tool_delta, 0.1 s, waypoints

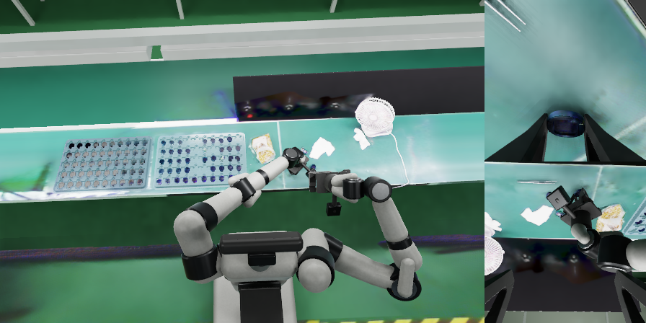R 267 957 424, -3 83 55, -100 1 -6, 89. L 214 1268 600, 0 100 0, -71 0 -71, 31. Camera 1280, -2 89 46, 100 2 0

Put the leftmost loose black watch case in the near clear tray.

L502498500501501501492
